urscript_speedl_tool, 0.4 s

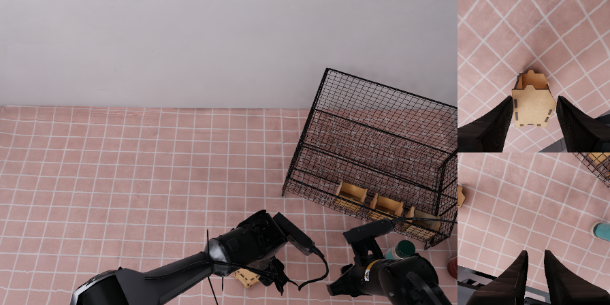R 243 811 160, -7 98 19, 95 0 32, 19. L 59 858 192, -1 100 0, 72 1 -69, 51. Camera 939, 0 88 47, 100 -1 0

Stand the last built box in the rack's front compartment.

speedl(in_tool([0.000, 0.000, 0.000, 0.00, 0.00, 0.00]), a=5) # right
rq_move(205) # right
speedl(in_tool([-0.001, -0.006, -0.005, -0.01, 0.04, 0.00]), a=5) # left
rq_move(153) # left
